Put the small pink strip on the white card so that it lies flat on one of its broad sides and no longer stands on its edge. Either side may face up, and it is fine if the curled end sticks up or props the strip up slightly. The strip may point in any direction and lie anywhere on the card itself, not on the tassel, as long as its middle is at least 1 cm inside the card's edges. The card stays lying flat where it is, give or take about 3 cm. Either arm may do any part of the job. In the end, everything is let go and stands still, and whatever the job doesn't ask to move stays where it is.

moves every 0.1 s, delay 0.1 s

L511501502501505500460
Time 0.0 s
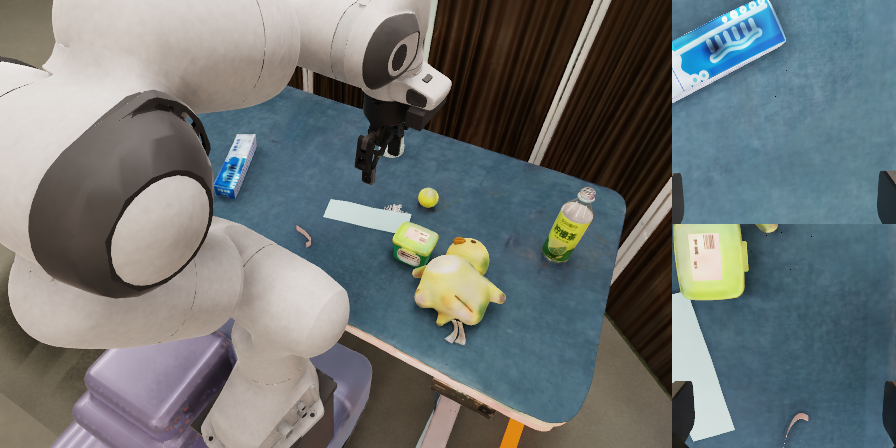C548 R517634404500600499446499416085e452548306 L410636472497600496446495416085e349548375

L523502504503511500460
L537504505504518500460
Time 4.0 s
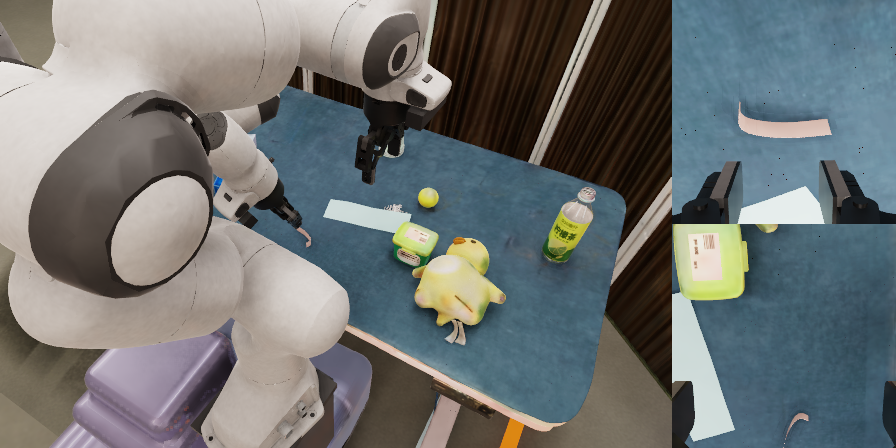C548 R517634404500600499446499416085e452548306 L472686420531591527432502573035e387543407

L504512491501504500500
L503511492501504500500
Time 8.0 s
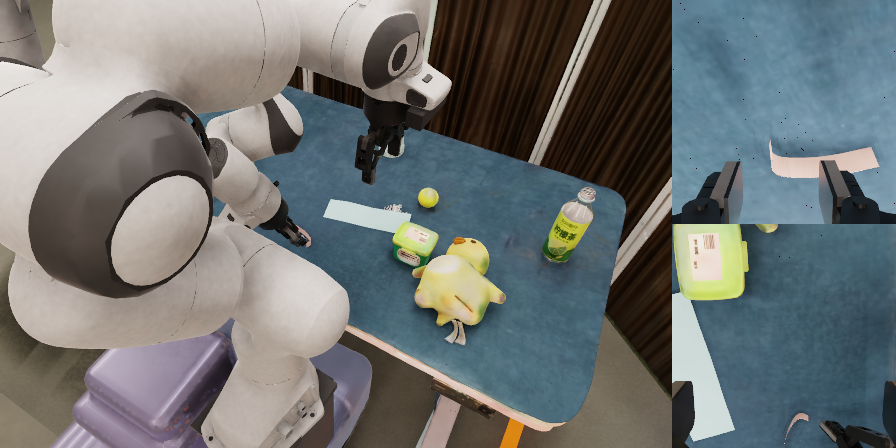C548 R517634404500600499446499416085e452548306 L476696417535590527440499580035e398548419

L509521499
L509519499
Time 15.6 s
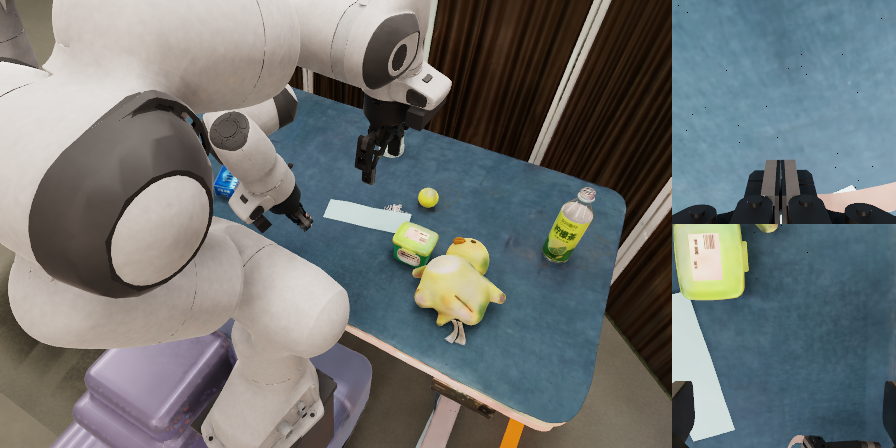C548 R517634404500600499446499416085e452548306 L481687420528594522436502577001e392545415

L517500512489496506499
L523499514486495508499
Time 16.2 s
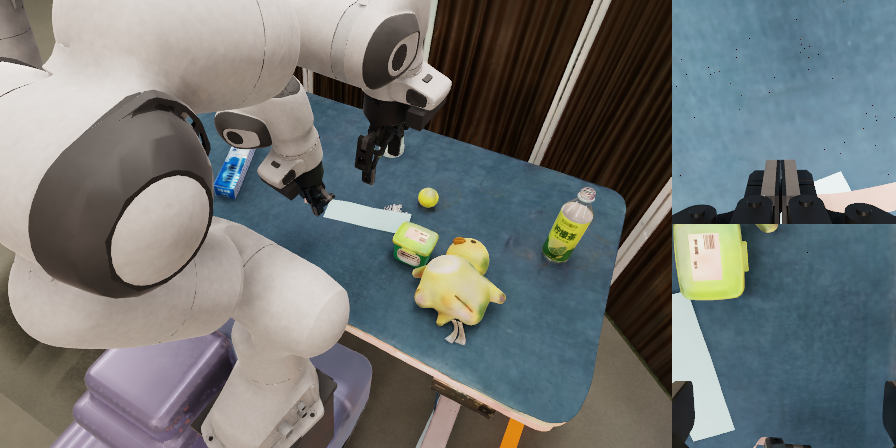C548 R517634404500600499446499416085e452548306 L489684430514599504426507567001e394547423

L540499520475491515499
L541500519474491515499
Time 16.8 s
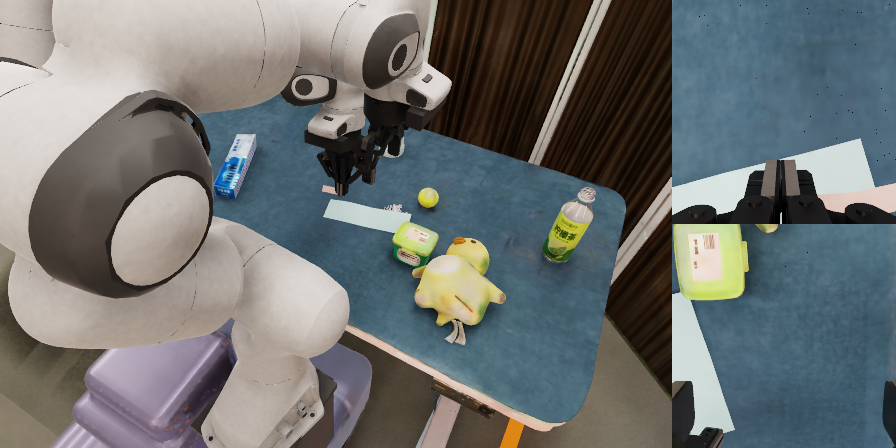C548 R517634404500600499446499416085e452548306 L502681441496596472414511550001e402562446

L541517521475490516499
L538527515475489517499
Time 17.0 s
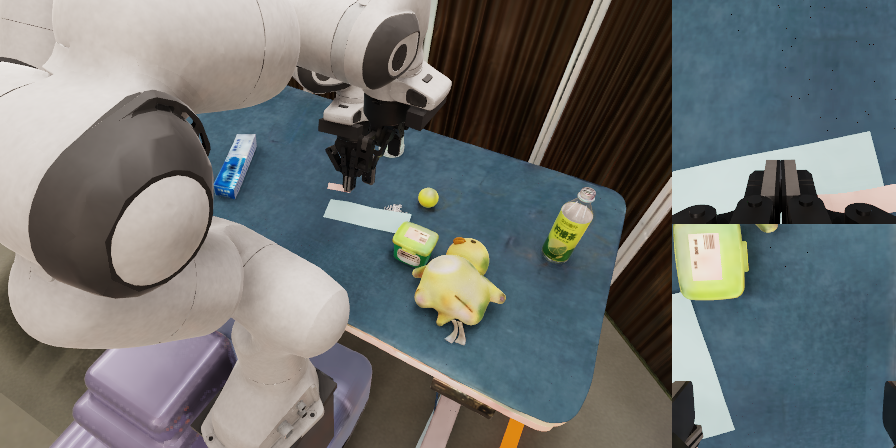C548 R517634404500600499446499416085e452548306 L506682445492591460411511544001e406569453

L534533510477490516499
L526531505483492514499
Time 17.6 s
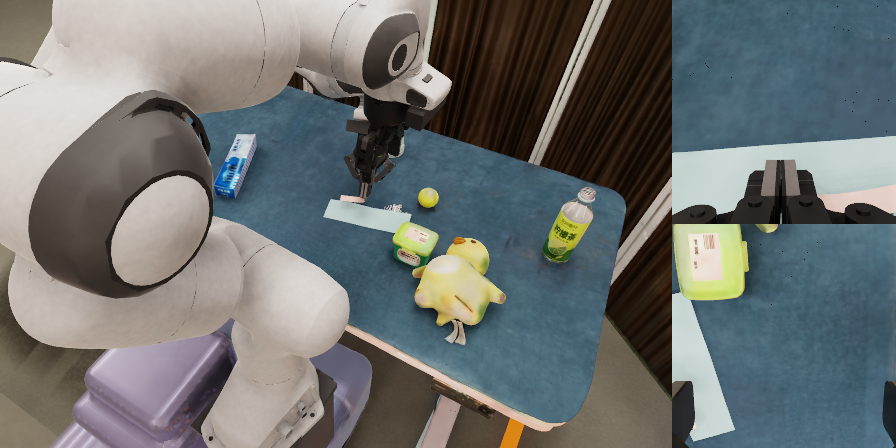C548 R517634404500600499446499416085e452548306 L514692446486576437406509532001e417592461

L504514497499498507499
L502513496500499506499
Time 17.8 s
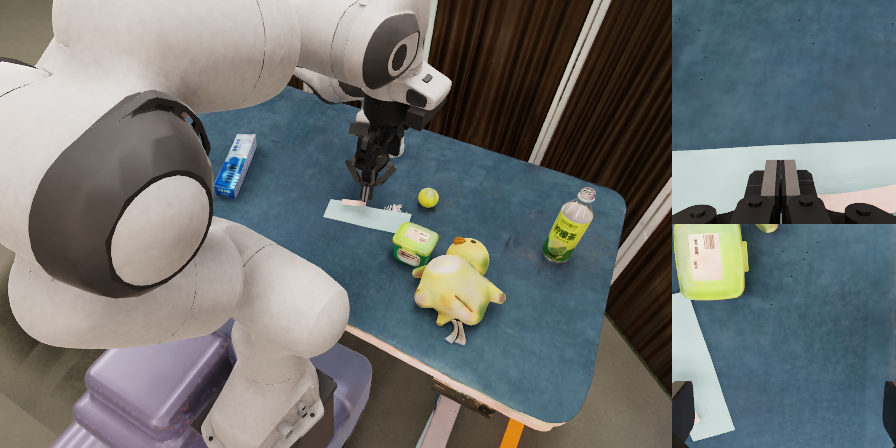C548 R517634404500600499446499416085e452548306 L515694446486575435405509531001e418595462

L500512496501499506499
L500511497501499506499
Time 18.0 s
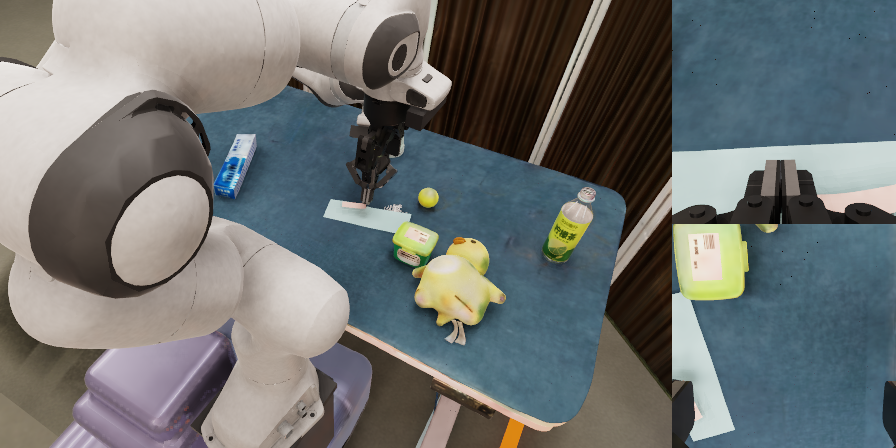C548 R517634404500600499446499416085e452548306 L515695445485574435405509531001e419596462

L499512498501499506499
L499513498502499505499
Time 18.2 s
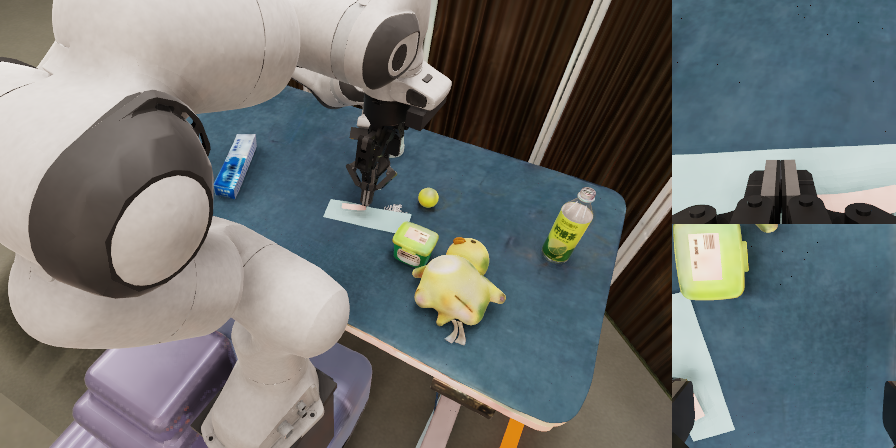C548 R517634404500600499446499416085e452548306 L515696445485574434405508531001e419596462

L500513498502499505499
L500511499502499505499
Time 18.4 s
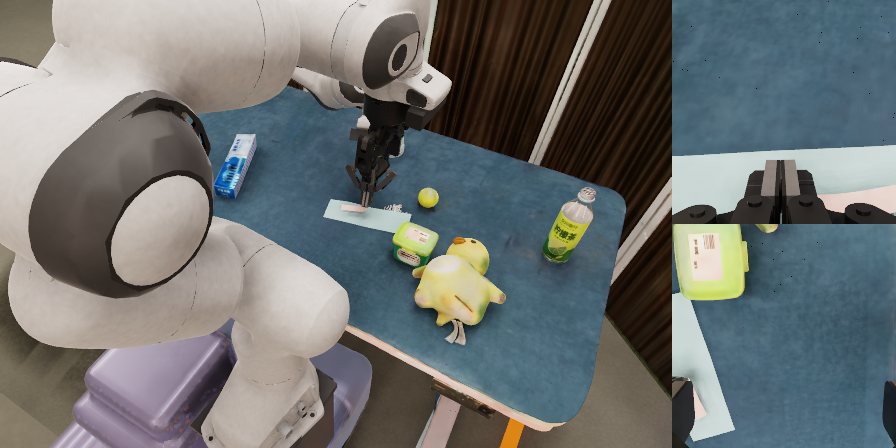C548 R517634404500600499446499416085e452548306 L514697444484574434405508531001e419597462

L501509499502499504499
L501508500502499504499
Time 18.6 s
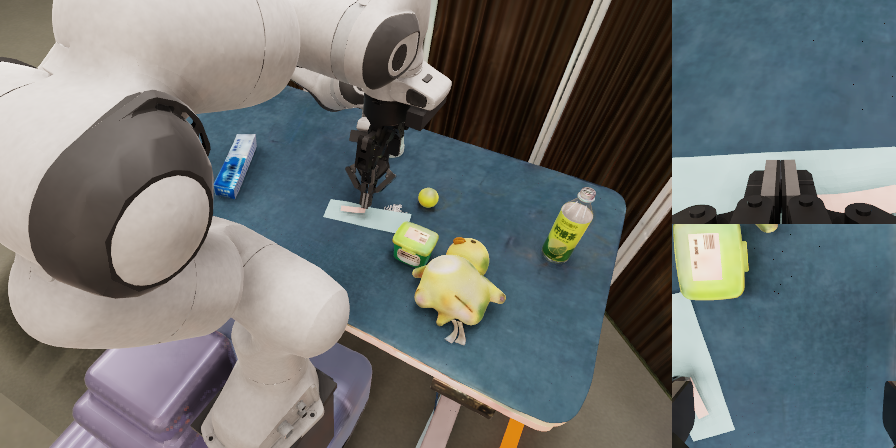C548 R517634404500600499446499416085e452548306 L514697444484573434405508531001e419597462

L502508501502498504499
L502508501502498504499
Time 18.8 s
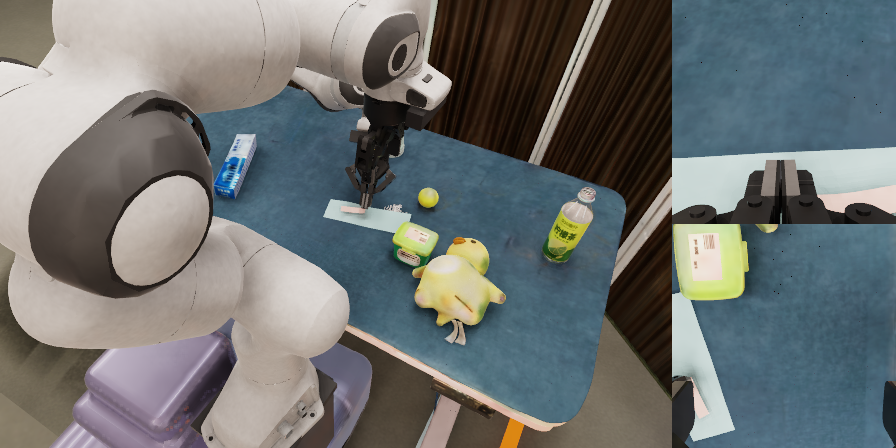C548 R517634404500600499446499416085e452548306 L514697444484574434405507531001e419597461

L502507501502499504499
L502505500502499503499
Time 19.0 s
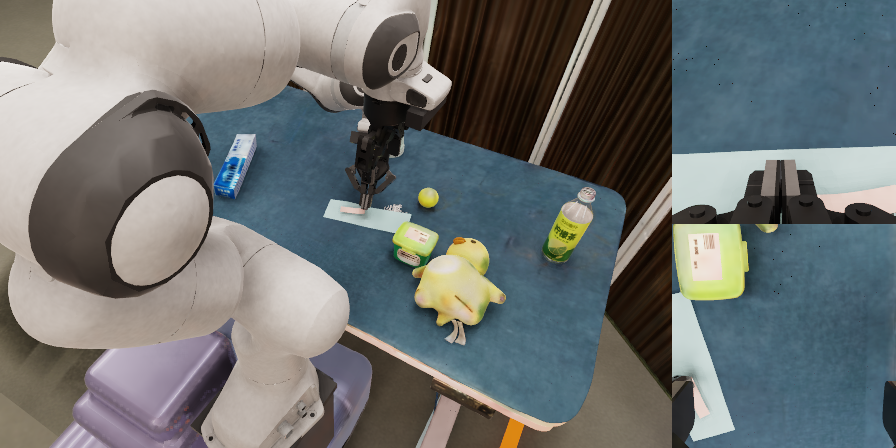C548 R517634404500600499446499416085e452548306 L514699444484574435405506530001e420598461

L501502500
hold
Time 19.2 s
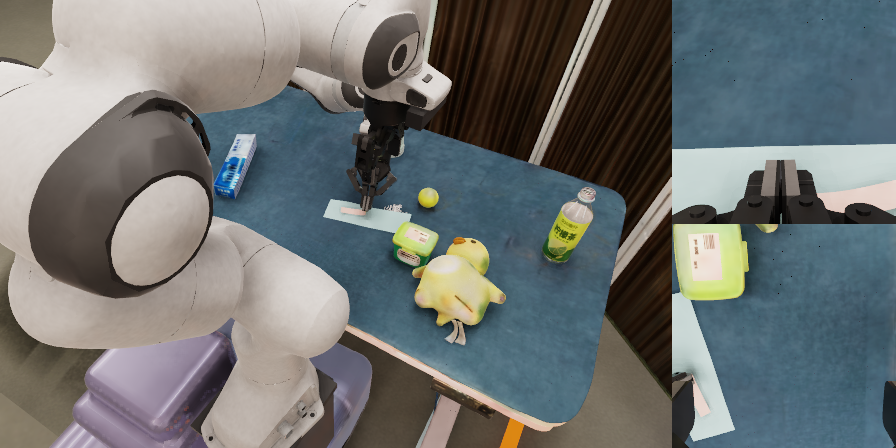C548 R517634404500600499446499416085e452548306 L515699443483574435405504530001e421598460

L498499502
L497499503
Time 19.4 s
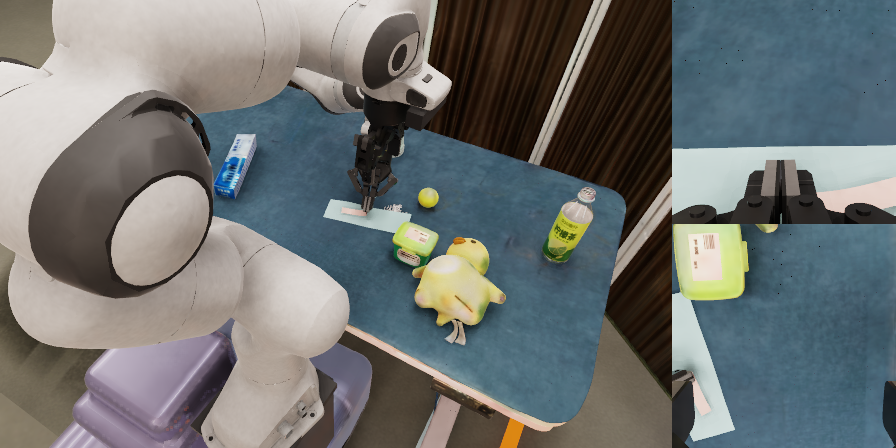C548 R517634404500600499446499416085e452548306 L515699444483574435404504529001e421598460

L497499502
L497499501
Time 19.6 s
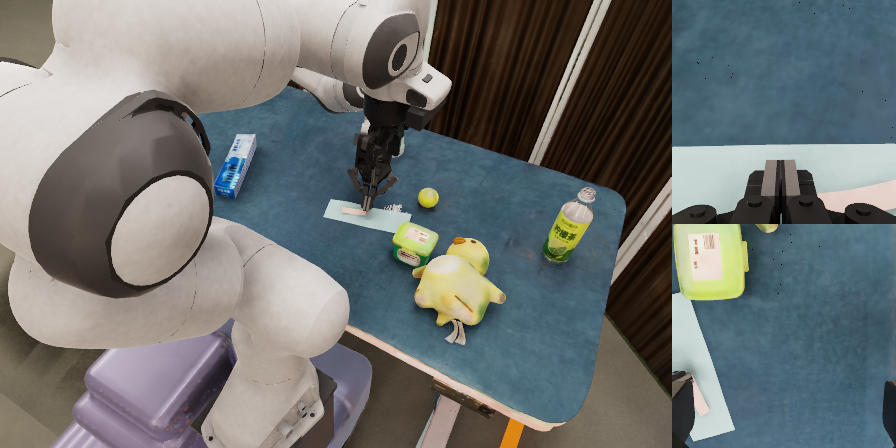C548 R517634404500600499446499416085e452548306 L515699444483574435404503529001e421598460

L498500500
hold
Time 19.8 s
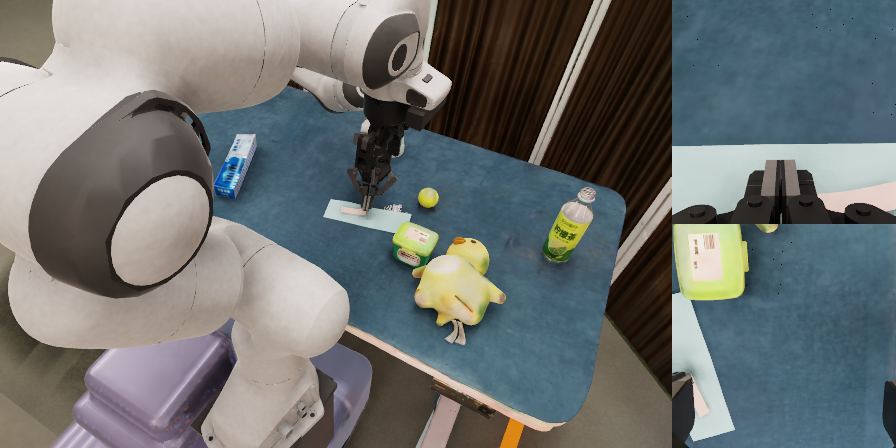C548 R517634404500600499446499416085e452548306 L515699444483574435405503529001e421598460

hold
L499500500500501500523
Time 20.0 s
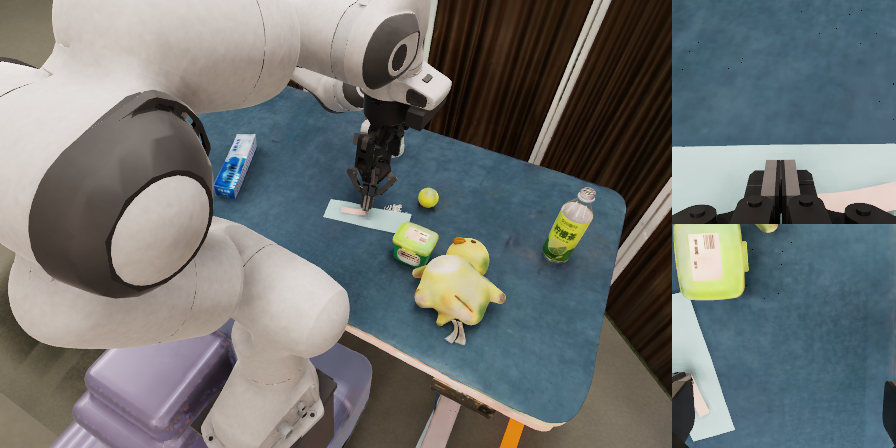C548 R517634404500600499446499416085e452548306 L515699444483574435405503530001e421598460

L499500500500501500523
L499500500500501499521
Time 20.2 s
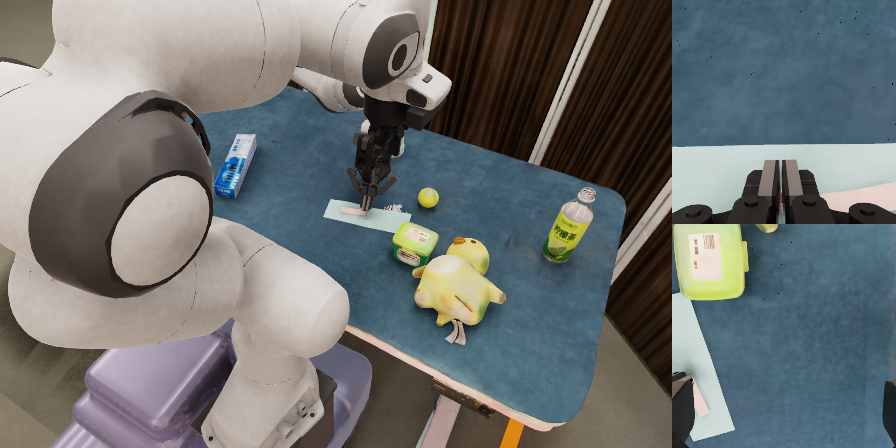C548 R517634404500600499446499416085e452548306 L515699444482574435405503530012e421598460

L500500500500500499512
hold
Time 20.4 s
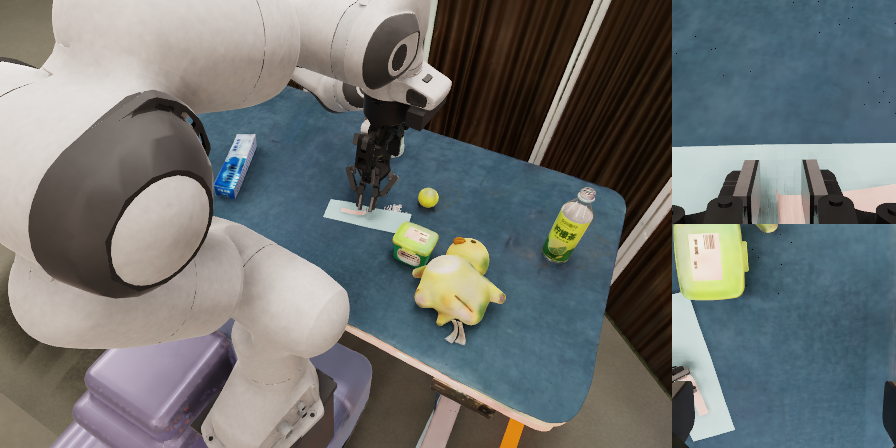C548 R517634404500600499446499416085e452548306 L515699444482574436405503530025e421598460

hold
hold
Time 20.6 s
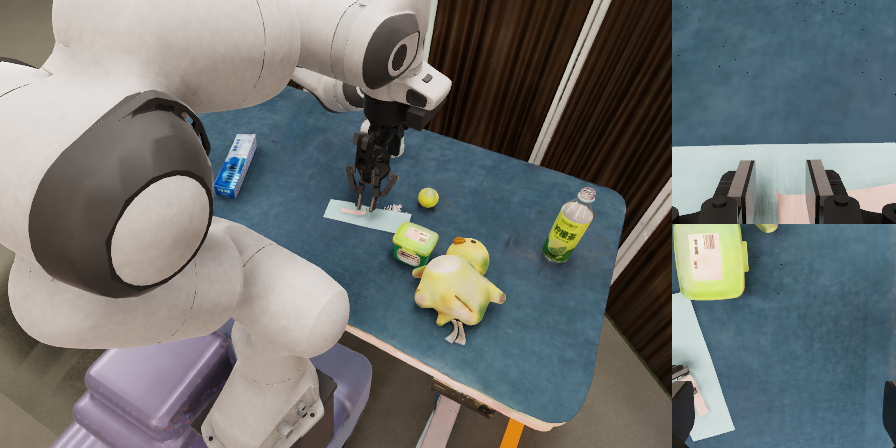C548 R517634404500600499446499416085e452548306 L515699444482574435405503530024e421598460

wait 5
L501495504500500499540
L502490509500500500540
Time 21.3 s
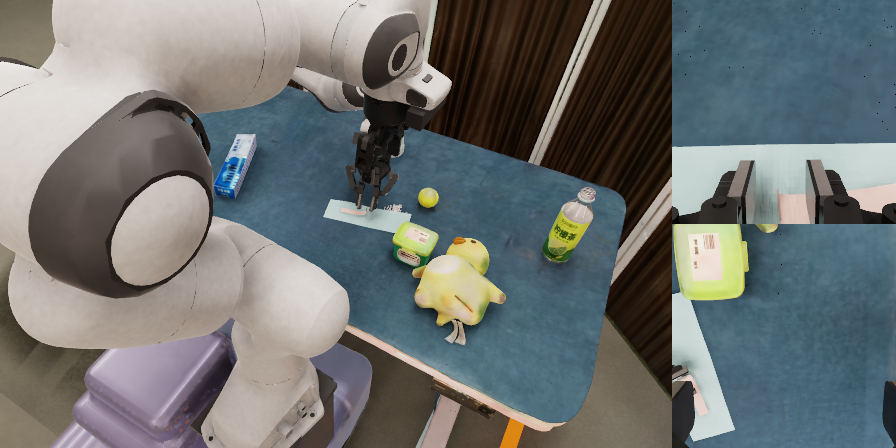C548 R517634404500600499446499416085e452548306 L515699444482574435405503530026e421598461

L505478519500500500540
L508467529500501500540
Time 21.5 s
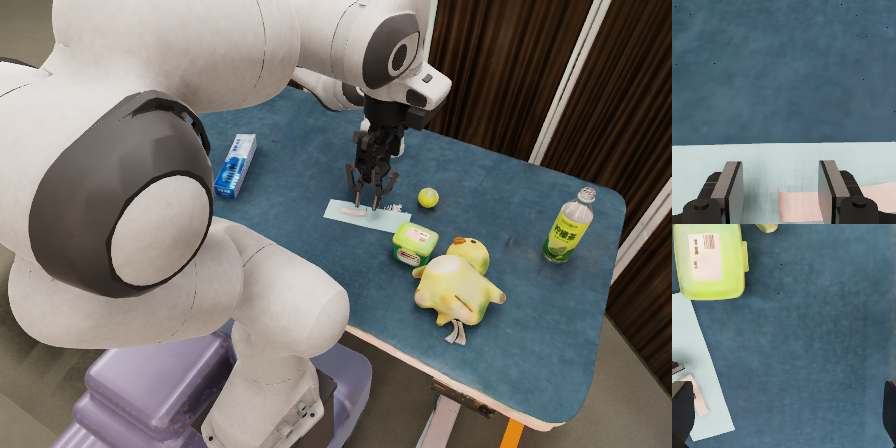C548 R517634404500600499446499416085e452548306 L515698446483574435404504529043e421598461

L509460533500501500540
L509457534500501501534
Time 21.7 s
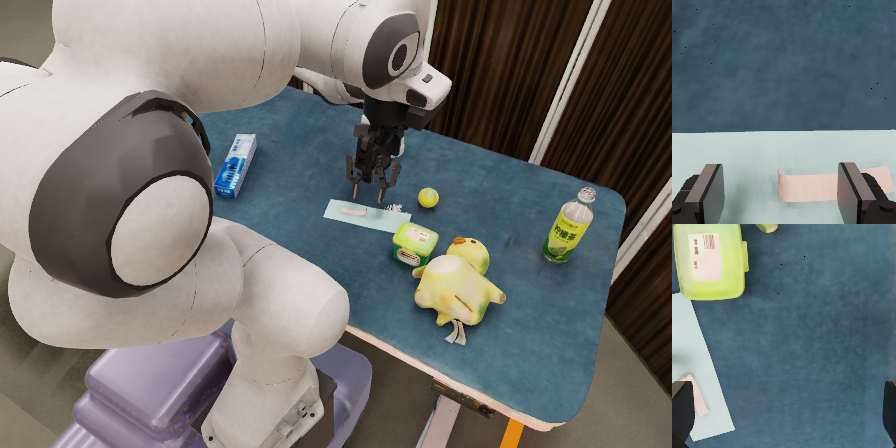C548 R517634404500600499446499416085e452548306 L516693450484574435404504529059e421598461

L507469523500501501526
L505481512500502501518
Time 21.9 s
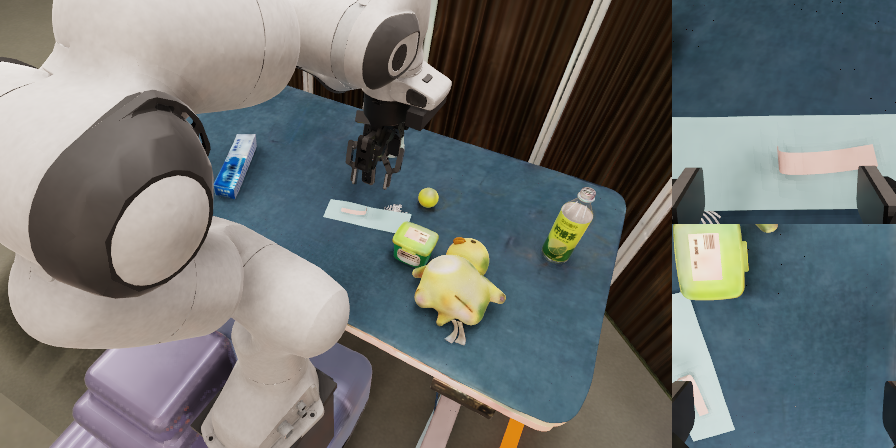C548 R517634404500600499446499416085e452548306 L517687456484575435404505529076e421598461

L503491502499502501509
L502496497
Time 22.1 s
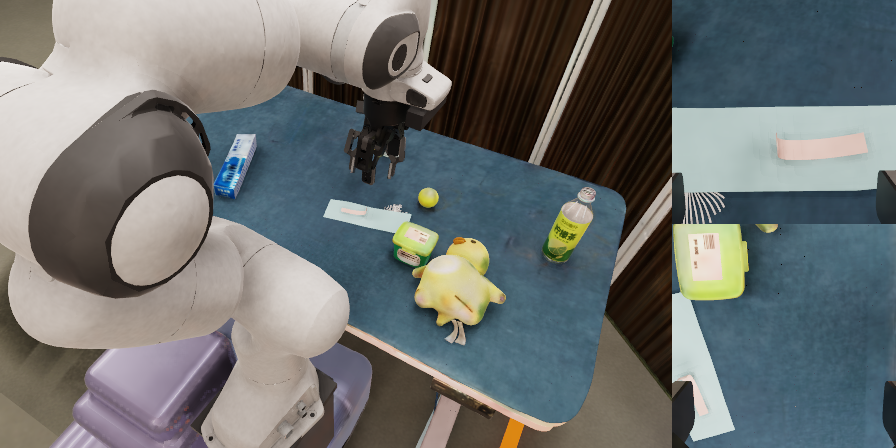C548 R517634404500600499446499416085e452548306 L517686457485575436404505529085e421598461

L502498496
L502498497
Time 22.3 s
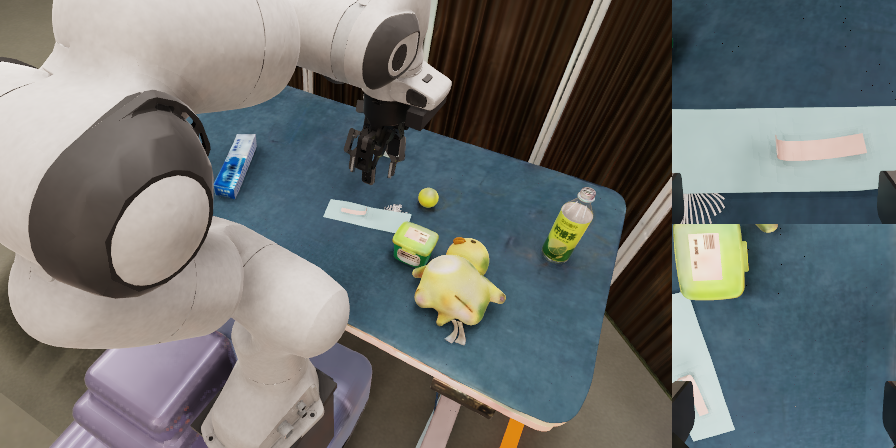C548 R517634404500600499446499416085e452548306 L517686457484575435405505529085e421598460

L503498499
L503499500
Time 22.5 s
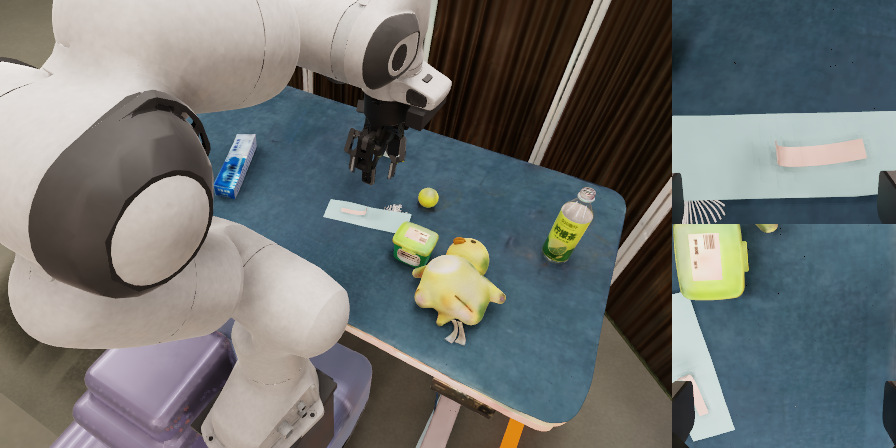C548 R517634404500600499446499416085e452548306 L517685456483574435405504530085e422599460

L502500501
hold
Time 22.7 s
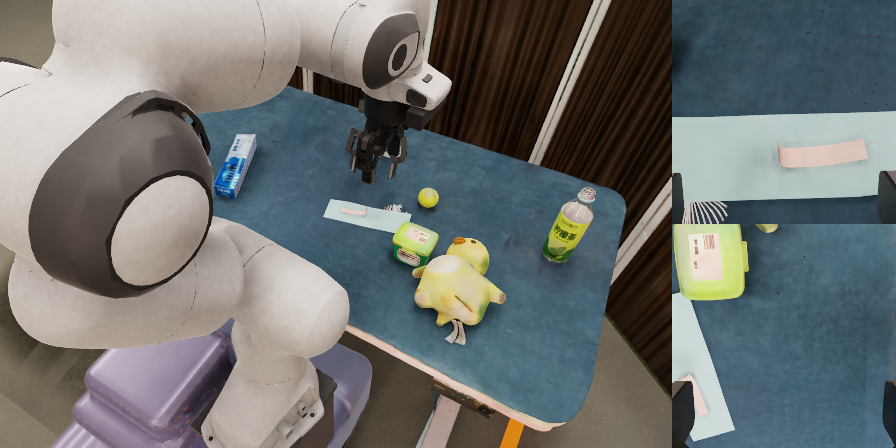C548 R517634404500600499446499416085e452548306 L518685456482574436405504531085e422599460

hold
hold
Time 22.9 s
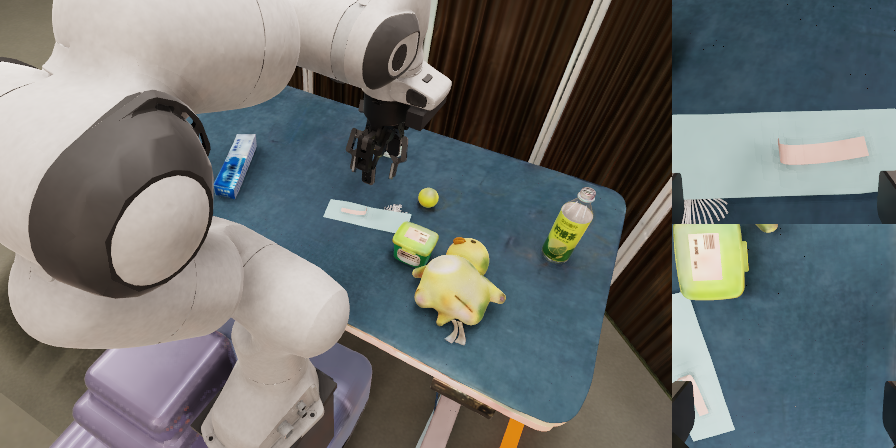C548 R517634404500600499446499416085e452548306 L518686456482574436405504531085e423600459

hold
hold
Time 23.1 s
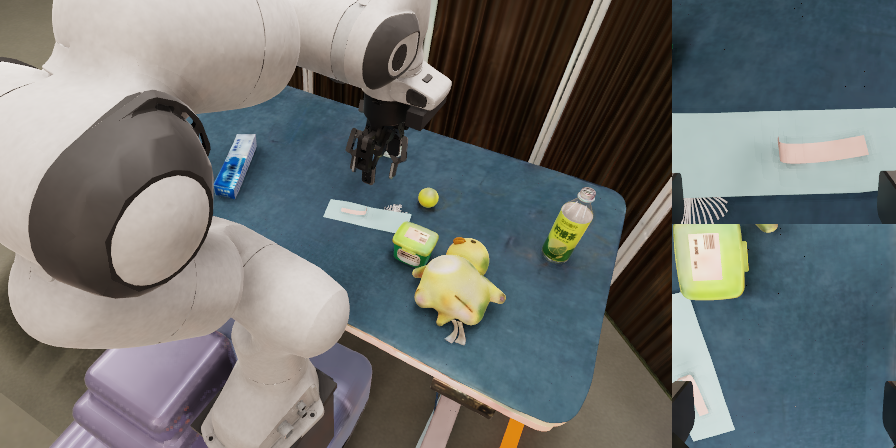C548 R517634404500600499446499416085e452548306 L518686456482574435405504530085e423600459

hold
hold
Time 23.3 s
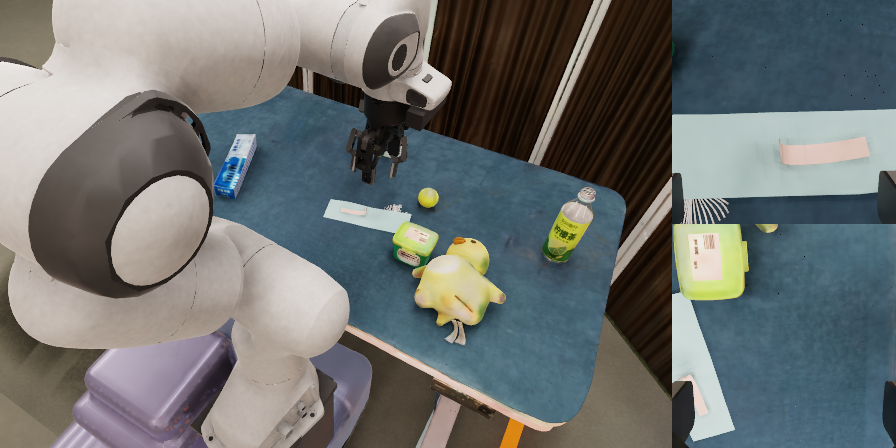C548 R517634404500600499446499416085e452548306 L518685456482574435405504530085e423600459

hold
hold
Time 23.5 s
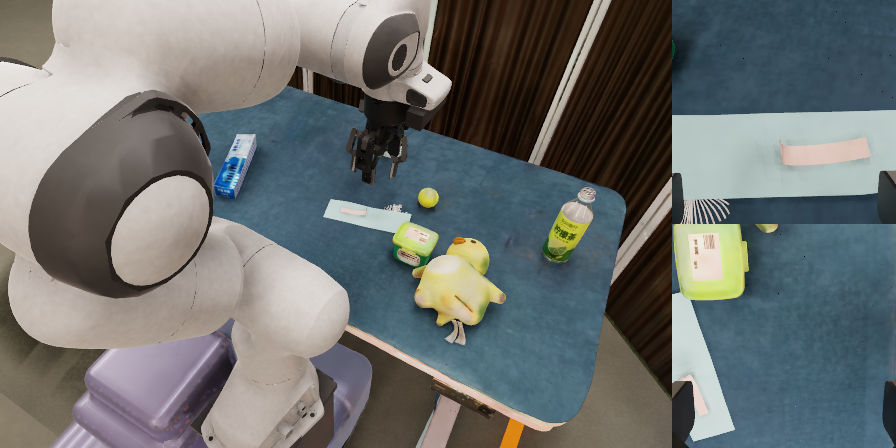C548 R517634404500600499446499416085e452548306 L518685456483574435405504530085e423600459

hold
hold
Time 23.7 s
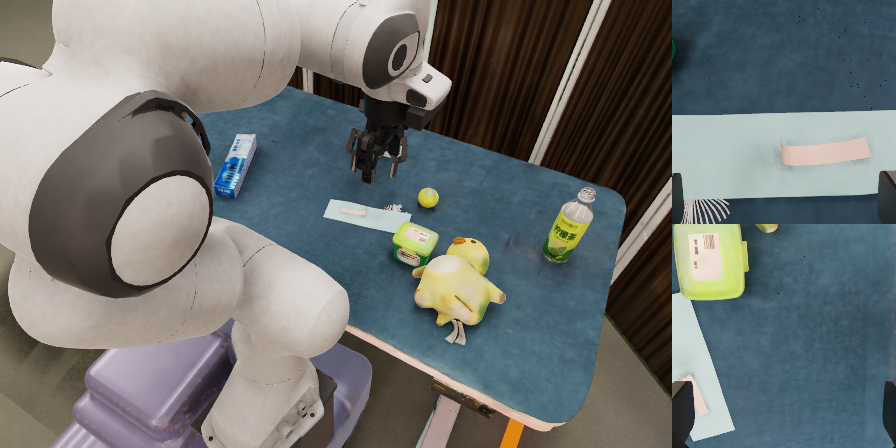C548 R517634404500600499446499416085e452548306 L518685456483574435405504530085e423600459

hold
hold
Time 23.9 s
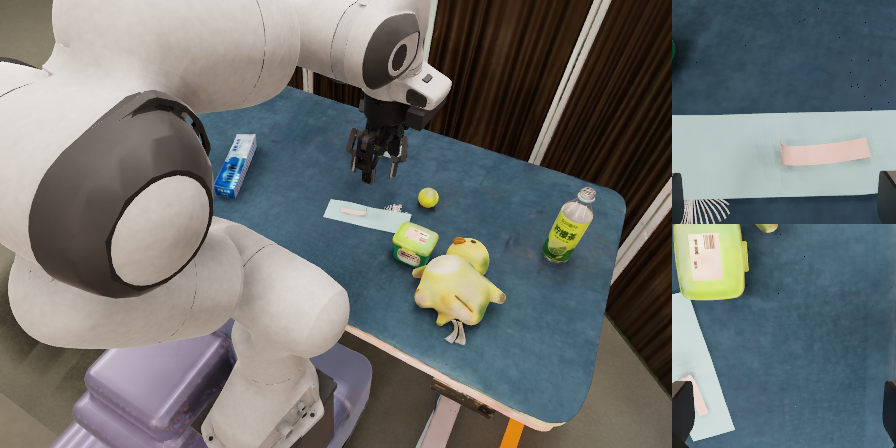C548 R517634404500600499446499416085e452548306 L518685456483574435405504530085e423600459

hold
hold
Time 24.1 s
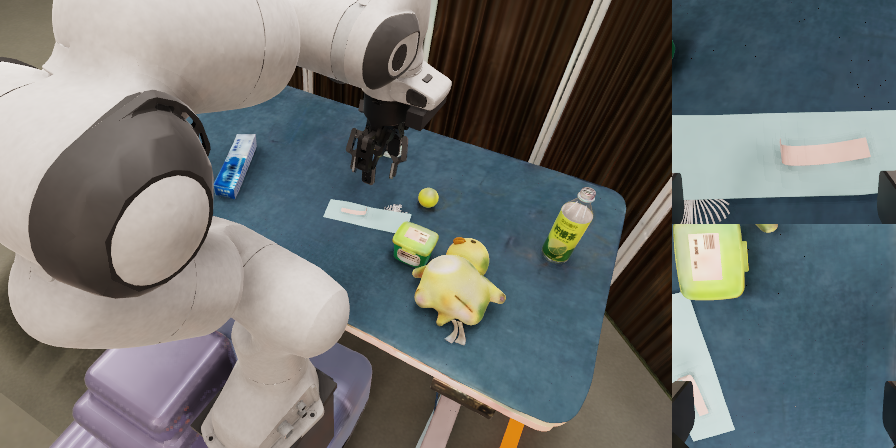C548 R517634404500600499446499416085e452548306 L518685456483574435405504530085e423600459

hold
hold
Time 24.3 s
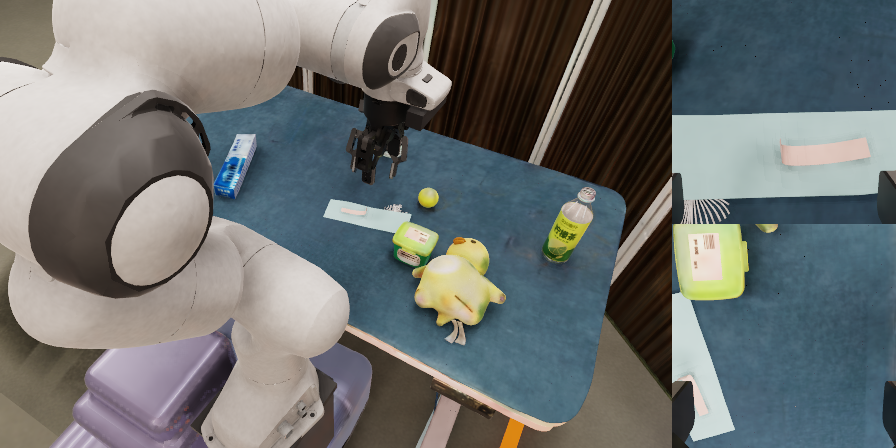C548 R517634404500600499446499416085e452548306 L518685456483574435405504530085e423600459

hold
